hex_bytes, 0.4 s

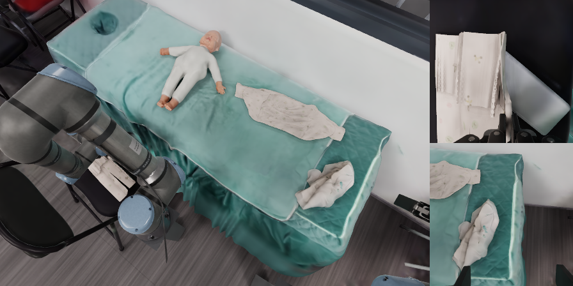R 496 602 87, 23 89 39, 87 0 -49, 87. L -549 1133 434, 0 100 -1, 64 0 77, 9. Camera 1004, 0 92 40, 100 0 0

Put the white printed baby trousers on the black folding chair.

8008008008008008000037EF80B80A800800800FE7
